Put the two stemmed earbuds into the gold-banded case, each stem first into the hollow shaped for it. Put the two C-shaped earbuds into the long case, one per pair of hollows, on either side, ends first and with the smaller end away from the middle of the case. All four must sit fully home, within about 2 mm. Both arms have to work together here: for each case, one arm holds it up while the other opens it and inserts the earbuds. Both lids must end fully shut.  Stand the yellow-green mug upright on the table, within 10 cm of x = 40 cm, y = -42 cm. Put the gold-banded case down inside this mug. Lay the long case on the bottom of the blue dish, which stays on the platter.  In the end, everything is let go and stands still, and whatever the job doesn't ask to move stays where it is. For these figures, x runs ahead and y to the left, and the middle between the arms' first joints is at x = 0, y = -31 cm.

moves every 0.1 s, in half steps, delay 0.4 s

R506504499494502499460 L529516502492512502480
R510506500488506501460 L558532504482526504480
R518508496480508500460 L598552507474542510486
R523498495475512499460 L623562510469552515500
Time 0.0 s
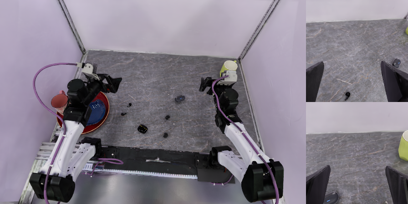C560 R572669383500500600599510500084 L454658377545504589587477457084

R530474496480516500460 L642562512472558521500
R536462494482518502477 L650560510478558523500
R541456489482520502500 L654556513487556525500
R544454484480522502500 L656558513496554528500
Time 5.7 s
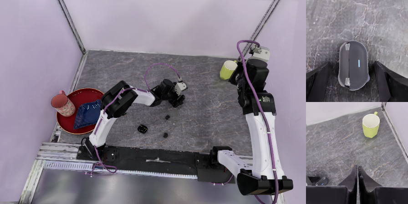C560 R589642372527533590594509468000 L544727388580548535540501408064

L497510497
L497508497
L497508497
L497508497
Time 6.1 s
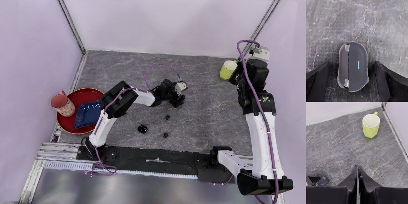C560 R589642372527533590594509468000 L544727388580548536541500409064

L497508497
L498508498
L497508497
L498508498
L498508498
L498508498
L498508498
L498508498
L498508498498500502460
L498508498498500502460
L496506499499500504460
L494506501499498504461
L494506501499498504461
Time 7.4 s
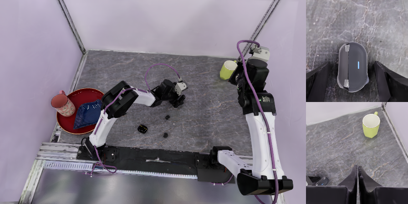C560 R589642372527533590594509468000 L544727388580548536541500409058

L494508501499498504461
L494502491497504505490
L492498483495510507490
L493496479494530510490
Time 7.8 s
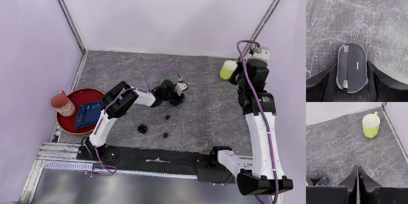C560 R589642372527533590594509468000 L545727388580547536541500409040

L491492477494548510490
L495484495497552505490
L497476515502546498490
L498484517501532496490
L497492513503520495490
L497496507502512498490
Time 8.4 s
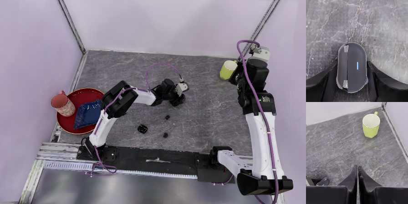C560 R589642372527533590594509468000 L545727386581549531535501406040

L495498505502506498490
L497498505
L495498505
L495498505
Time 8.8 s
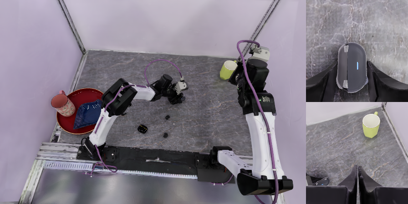C560 R589642372527533590594509468000 L545727387585550516518500402040

L495498505
L495498505
L495498505
L495498505
L495498505
L497498505
L497498505
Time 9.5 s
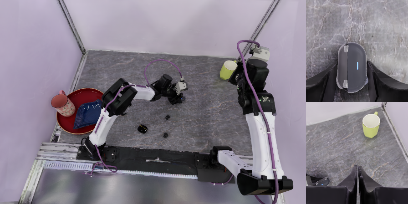C560 R589642372527533590594509468000 L545727387586550515517501401040

L497498505
L497498505
L497498505
L497498505
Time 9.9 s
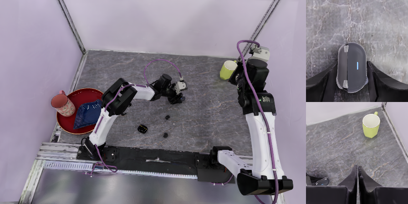C560 R589642372527533590594509468000 L545727387586549513515500401040

L499498504
L499498504
L499498504
L499498504
L499498504
L499498504
L499498504
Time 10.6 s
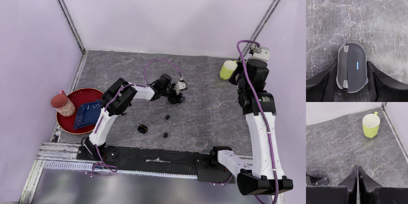C560 R589642372527533590594509468000 L545727387586549513515500401040

L499498504
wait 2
L500498502500500500525
L500498500500500500525
L500498500500500500524
L506500490
L508500488
L508500488
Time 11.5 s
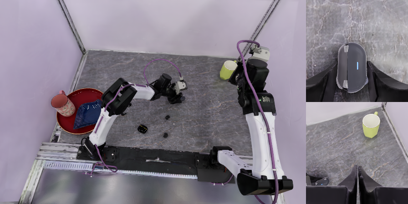C560 R589642372527533590594509468000 L544727388586549514516500401051

L506500490
L503484493
L503472493
L503454493
L503436493
L501444496491486506500
L502454500485470514500
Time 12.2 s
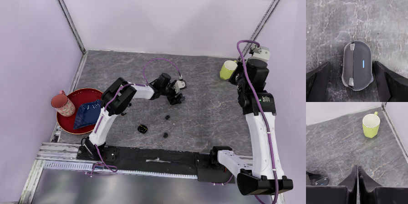C560 R589642372527533590594509468000 L543727389585550515517500401064

L500462508476440522500
L490470512472418529500
L489466515475404528500
L485464516481396527500
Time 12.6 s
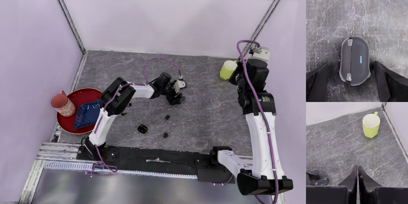C560 R589642372527533590594509468000 L542727388583554514517498402064

L488458519492390520500
L492456520501386514500
L490462519512386508500
L485468514520386506500
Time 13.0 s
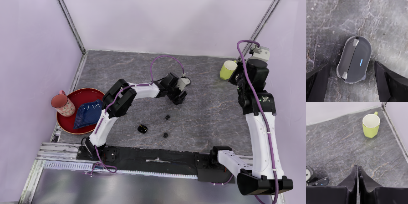C560 R589642372527533590594509468000 L541727388564570530550491414064

L482466512531392501500
L484456512542398497500
L486452509549410491500
L487450507555420488500
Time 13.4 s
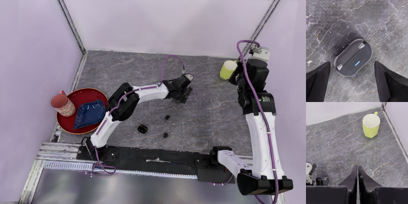C560 R589642372527533590594509468000 L542723388536576553584497446064

L493452506555434488500
L497456505555444488500
L505462503546458488500
L506468501540470487500
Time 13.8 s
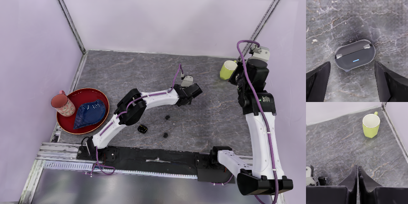C560 R589642372527533590594509468000 L542721386506568573599506486064

L505468505530480489500
L504466509524486489500
L505464513518490490500
L507466513516492490500
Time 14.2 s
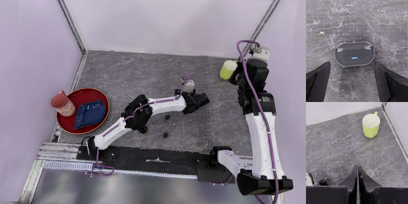C560 R589642372527533590594509468000 L542721384490554584599505509064

L507468513514494491500
L507468513514494491500
L506472509512494491500
L508476507510496492500
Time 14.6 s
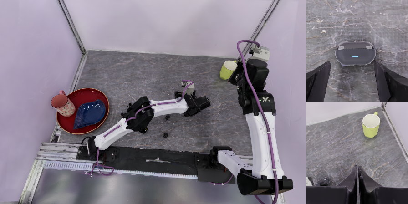C560 R589642372527533590594509468000 L542721384487550586599504513064

L509482504507498492500
L506490501
L506494499
L504496499
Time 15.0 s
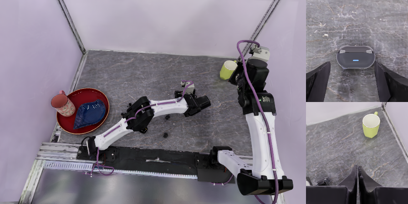C560 R589642372527533590594509468000 L542718385485546588599501516064

L502496500
hold
hold
hold
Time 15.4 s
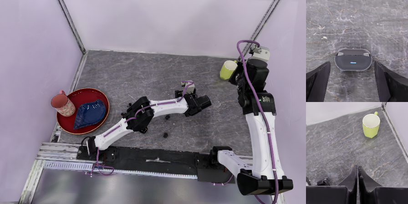C560 R589642372527533590594509468000 L543717386485544589599499517064

hold
L495504513498504502519
L492512528498508502520
L491526526498508502514
L496528521498506500500
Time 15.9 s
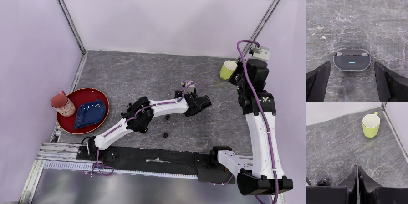C560 R589642372527533590594509468000 L543717386486544589599498517064

L502514518
L503514514497502495500
L500524508
L495532507
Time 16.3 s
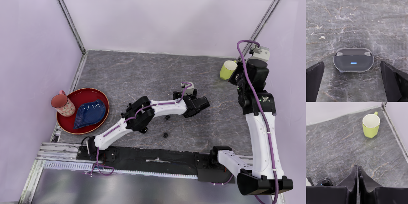C560 R589642372527533590594509468000 L542720386487543589599501514083

L493532506494502501500
L491538506495502503500
L491540504493502504500
L491540506493502504500
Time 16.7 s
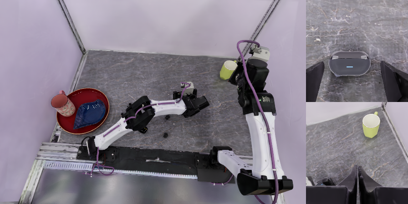C560 R589642372527533590594509468000 L543721388488542590599498514083

L493540506493502504500
L491544504493502506500
L489542505493502506500
L486544503492502508500
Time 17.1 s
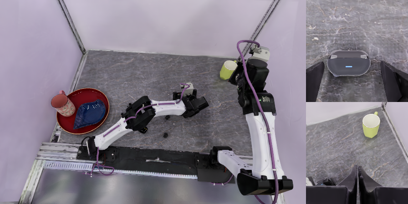C560 R589642372527533590594509468000 L544723388489542590599496514083

L486542503492502508500
L489538505492502508500
L489538505492502508500
L489538505492502508500
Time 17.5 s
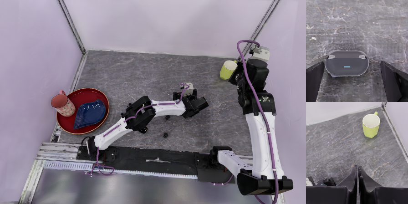C560 R589642372527533590594509468000 L544723388490541590599495514083

L489536505493502508500
L490532502493500508500
L494524499495500505500
L499510496
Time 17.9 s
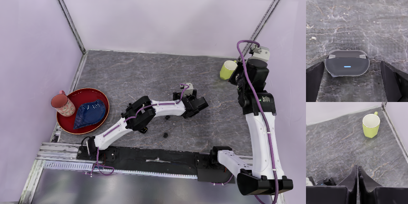C560 R589642372527533590594509468000 L544724388490542590599495513083

L501506496
L499506496
L499506496
L499504496
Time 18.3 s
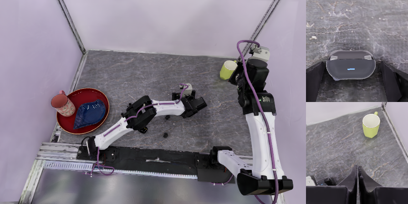C560 R589642372527533590594509468000 L543727389489543589599498513083

L499504496
L499504496
L499504496
L500504498
L502504498
L502504498
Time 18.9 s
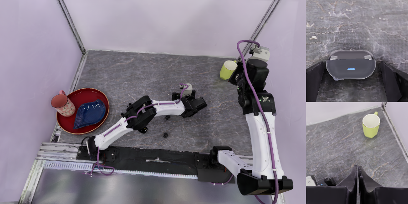C560 R589642372527533590594509468000 L543727389489544589599499513083

L502504498
L502504498
L502504498
L500504498
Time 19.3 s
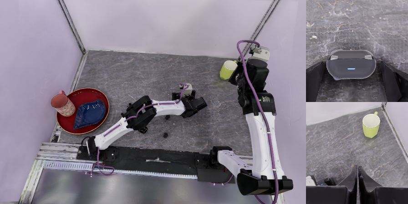C560 R589642372527533590594509468000 L543727389489544589599499513083

L500504498
L500504500500500500460
L500504498500502500460
L502502500500502498460
L504502501500502498460
L502502502500502498460
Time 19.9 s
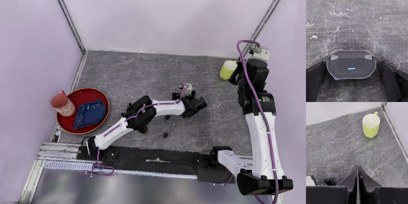C560 R589642372527533590594509468000 L542727389488544589599499513077

L502502502502500498460
R494502499496502501500 L500490498500500502490
R487506499493504504500 L495478497499502504490
R481506496487510507500 L518440508505506497490
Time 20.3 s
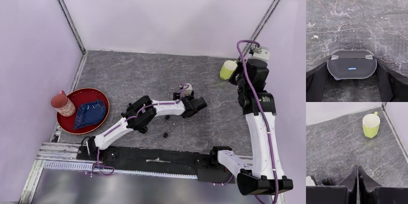C560 R589642372527533590594509468000 L542727389488544589599500514068

R476504493484514510500 L542400522512512491490
R470496494483514508500 L580366529526526488490
R470494494483516508500 L613334539540538487490
R465492498485516505500 L635312538557546488490
R463492498486516503500 L644294532565552488490
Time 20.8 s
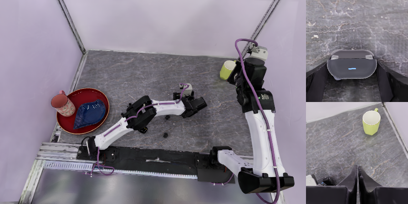C560 R588644372528536589594509467000 L542727389488545589599500513068

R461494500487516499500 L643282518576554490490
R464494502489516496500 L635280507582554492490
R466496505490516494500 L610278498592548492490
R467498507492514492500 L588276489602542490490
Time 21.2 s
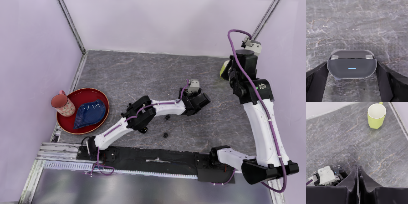C560 R580641374529543585592511463000 L554719392505537593600501495068

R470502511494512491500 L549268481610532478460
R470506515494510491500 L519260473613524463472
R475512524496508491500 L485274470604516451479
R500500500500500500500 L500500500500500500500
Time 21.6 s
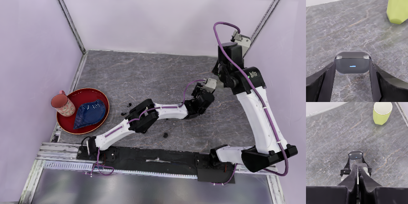C560 R572640377531547583592509461000 L574702393533509594594508467038

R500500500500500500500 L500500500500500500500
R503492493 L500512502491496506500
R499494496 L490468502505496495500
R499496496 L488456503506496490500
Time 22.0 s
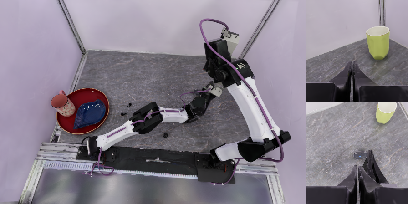C560 R566642381533549581591505459000 L582686391548471583588518456000

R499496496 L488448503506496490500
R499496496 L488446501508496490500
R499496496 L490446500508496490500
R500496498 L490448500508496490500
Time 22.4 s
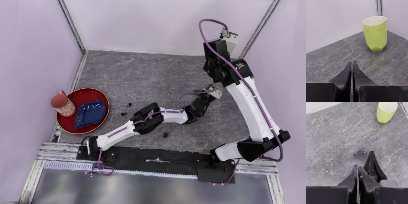C560 R566642381533549581591506460000 L583694391550478584586521454000

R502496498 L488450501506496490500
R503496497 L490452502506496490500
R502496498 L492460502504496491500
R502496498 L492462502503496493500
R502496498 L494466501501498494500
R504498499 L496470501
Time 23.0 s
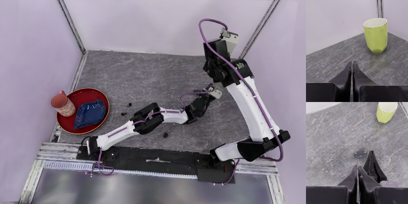C560 R566642381533549581591506460000 L582692391549476584587521455000

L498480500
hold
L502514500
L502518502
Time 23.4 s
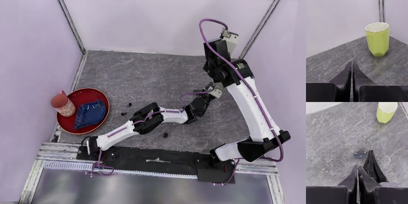C560 R566642381533549581591506460000 L582690391548474584588520456000

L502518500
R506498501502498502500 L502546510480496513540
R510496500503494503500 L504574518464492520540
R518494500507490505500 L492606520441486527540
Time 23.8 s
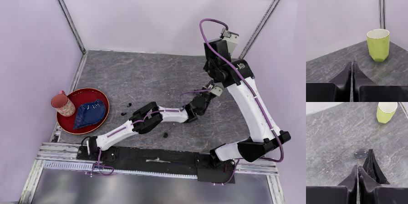C560 R566642381532549581591506460000 L581685391547472584588518457000

R527496500509486504500 L480614519427480530540
R534500499509484502500 L465590516425476521540
R536498498511482502500 L452560517429472512527
R540500495512482499500 L444530516438470497506
R540502495514484497500 L440516515444470490500
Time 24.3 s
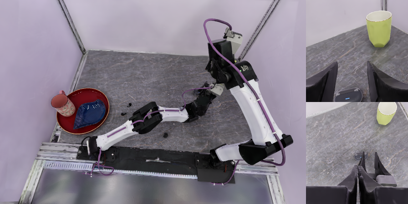C560 R568640380531547583591509460000 L582696392546490588588519456049

R539502493513484493500 L452504517459474482500
R538502494515486493500 L467494517471478478500
R536504494512488491500 L480512513482484485500
R533508493512488491500 L485532505488490492500
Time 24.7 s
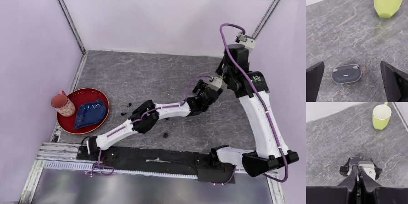C560 R577640377529542586592512463000 L578705394537522590591510460083

R526510496508490492500 L488544501492494500500
R522514497505492493500 L486552501493494504500
R510510506503492495500 L488542501495496503500
R501510512501492496500 L490534502497496503500
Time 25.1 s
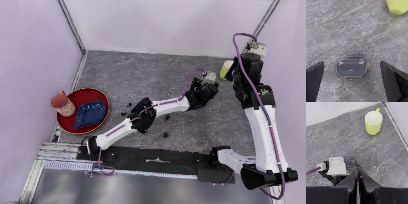C560 R586640373530536588593511464000 L574706396531532590595498468083

R495508515500492498500 L490532502497496505500
R493510516500492498500 L493522504
R493510514498494500500 L495520505
R493510514498494500500 L493520506
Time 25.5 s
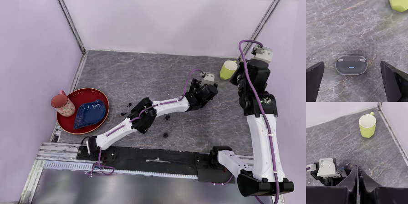C560 R590641370531532589593510464000 L573709396530534589595497469083

R494508511 L495520505
R498508511 L493520506
R500508508 L493518506
R501504504 L495518505
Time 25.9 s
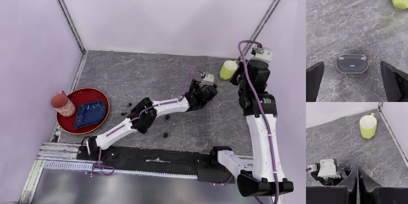C560 R590641370530532590593509466000 L573710396530534589595497469083

L495516503
L498510500
hold
L502496500
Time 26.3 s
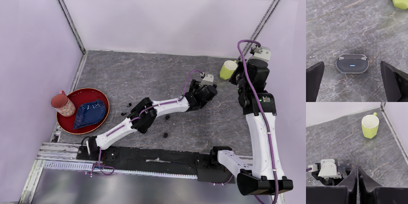C560 R590642372528532590594509467000 L572711396529534589595497470083

L502496500
L502496500
hold
hold
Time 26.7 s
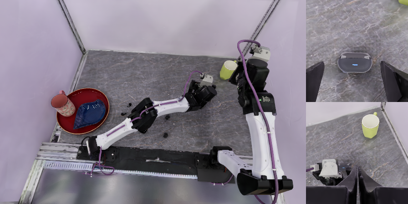C560 R590642372528533590594509467000 L572713396528535589596499471083

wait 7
L503504497
L503510497500504500500
L505514497
L507520496500506500500
L505526495498506502500
L505528495498506502500
L503528495497506505500
L503528493497506505500
L503528493497506505500
L503530493497506505500
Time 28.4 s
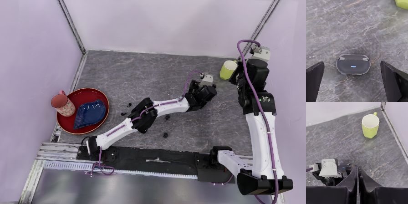C560 R590642372528533590594509467000 L572712397528534590596497471083

L503530493497506505500
L501526494497506505500
L501518496499504504500
L502508498
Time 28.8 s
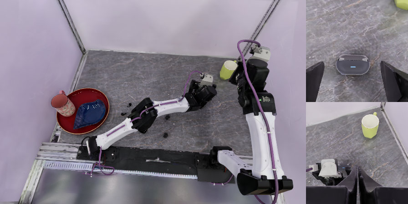C560 R590642372528533590594509467000 L573712397529534590596496471083

hold
L502496500
L500496500
hold
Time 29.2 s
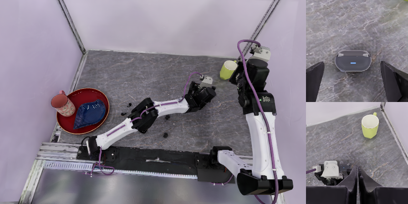C560 R590642372528532590594509467000 L572716396530536589595498469083

hold
L505504511
L508512525498496502500
L508524525
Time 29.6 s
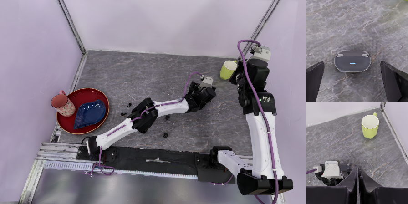C560 R590642372528532590594509467000 L573716396530535589595498468083

L500534520
L488530511497498507500
L492520508
L493516506
L493522506
L493522506
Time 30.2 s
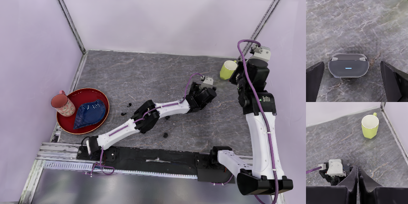C560 R590642372528532590594509467000 L575720398530535589595498469083

L497518507
L497518507
L497520507
L495520507
